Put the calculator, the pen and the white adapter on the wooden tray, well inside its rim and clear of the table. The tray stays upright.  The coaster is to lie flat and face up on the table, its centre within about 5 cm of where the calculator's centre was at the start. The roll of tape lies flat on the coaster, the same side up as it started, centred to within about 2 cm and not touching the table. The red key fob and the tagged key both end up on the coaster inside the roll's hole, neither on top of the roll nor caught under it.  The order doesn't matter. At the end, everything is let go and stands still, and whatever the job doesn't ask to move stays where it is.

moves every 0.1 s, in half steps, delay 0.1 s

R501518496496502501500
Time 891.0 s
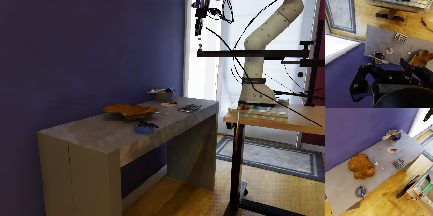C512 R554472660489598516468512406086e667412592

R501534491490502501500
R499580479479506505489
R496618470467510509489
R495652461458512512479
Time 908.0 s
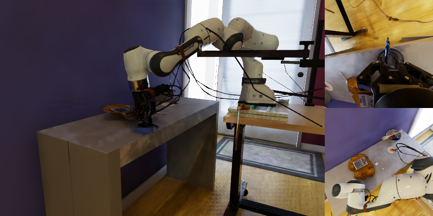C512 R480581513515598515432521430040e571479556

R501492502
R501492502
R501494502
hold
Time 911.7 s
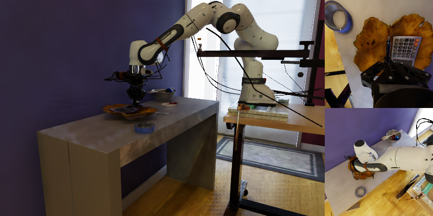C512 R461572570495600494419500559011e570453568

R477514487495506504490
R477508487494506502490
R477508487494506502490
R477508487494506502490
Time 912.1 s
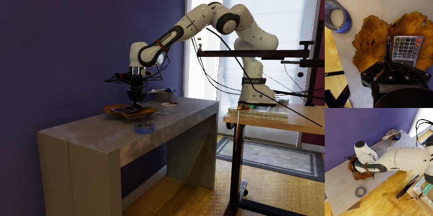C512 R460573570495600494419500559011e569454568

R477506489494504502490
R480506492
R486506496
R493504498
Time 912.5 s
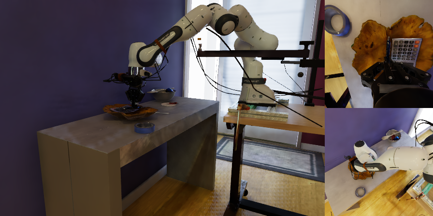C512 R458574569494599491421500561011e568455569

hold
hold
R504498499
R504498499
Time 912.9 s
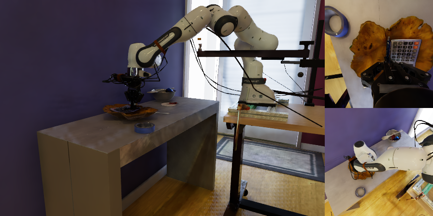C512 R457574568494599491421500561011e568456569

R504498501
R504498501
R504498501
R504498501
R504498501
R504498501
R504498501
R504498501
R504498501
R504498501
R504498501
R504496501
R503496501502500499514
R503496501502500499510
R503496501502500499510
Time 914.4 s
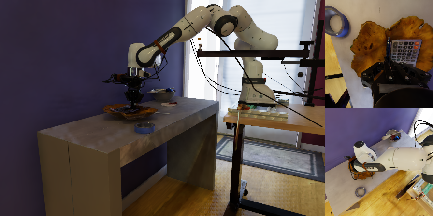C512 R457574568494599491421501561019e568456569

R503496501
hold
hold
hold
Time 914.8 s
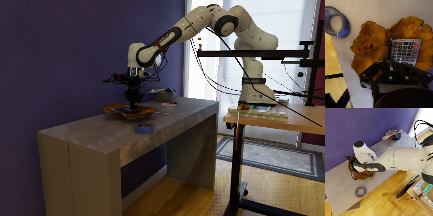C512 R457574568494599492420500561021e568456569

hold
hold
hold
hold
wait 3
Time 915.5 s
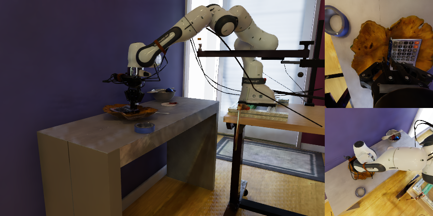C512 R458574569494600492421500561021e568455569

R500486500
R501472502
R509456508500488500500
R517446511500476500500
R535448522500448500500
R550452529501426497500
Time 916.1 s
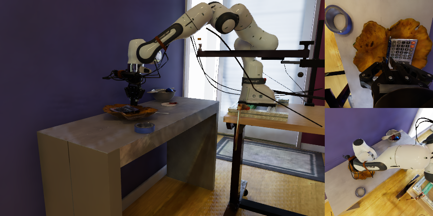C512 R459567570495600493415499553021e570451570

R565466537501410497500
R572476537501404497500
R575488536499400498500
R573494534498400501500
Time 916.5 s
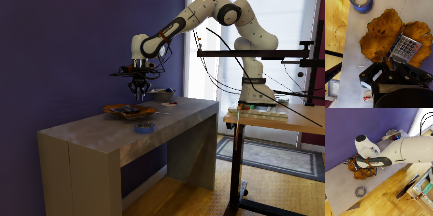C512 R469563577501600495400501510021e573442573

R569500536499400503505
R564506539498400505505
R560514541498400507500
R558518539498400507500
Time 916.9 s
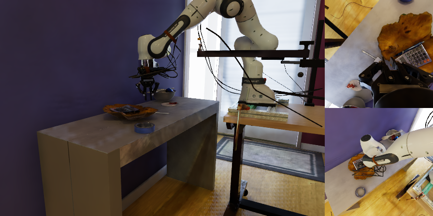C512 R480564583505600498408503460026e577435577

R553526539499400509500
R549532538499400509500
R541536535499406509500
R532538531497414510500
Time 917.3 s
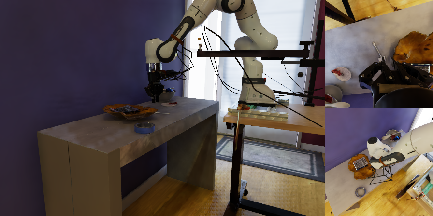C512 R490570588505600500439503421026e578431581

R517528526497434510500
R505520521497450510500
R494506515499470509500
R487498511498482507500
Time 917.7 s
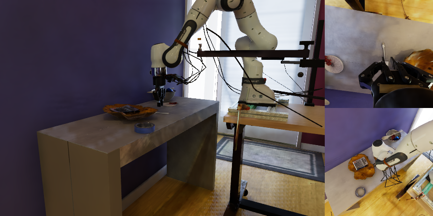C512 R495575590503600500464502407026e578430584

R482496508498490507500
R479496507498494507500
R480496509498496507500
R480498511498498507500
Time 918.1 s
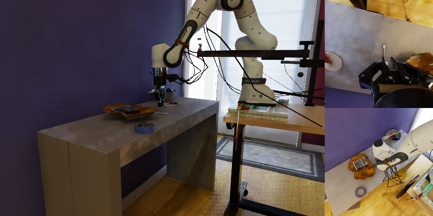C512 R495574590503600500467501406026e578429585

R484498510
R490500508
R494500502
hold
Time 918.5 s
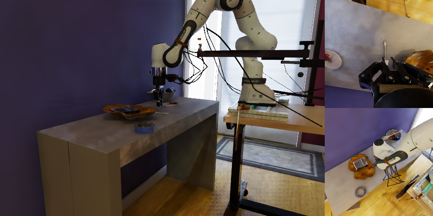C512 R493574592500600500467500406026e577429586

R499500496
hold
hold
hold
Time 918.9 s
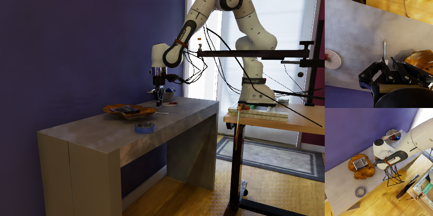C512 R493574591500600499468499405026e577430586

hold
R500514500502498499500
R500526500
R502542499502496499500
R501558502502494499500
R501560504
R498556507
R496548506
